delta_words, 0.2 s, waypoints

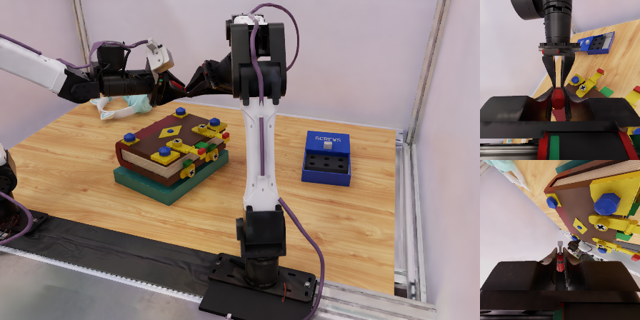R -122 404 1001, -66 71 26, 31 56 -77, 12. L -143 386 979, 90 11 43, 30 56 -77, 21. Camera 623, 0 52 86, 100 0 0

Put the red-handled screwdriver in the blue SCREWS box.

R close 12 L close 21
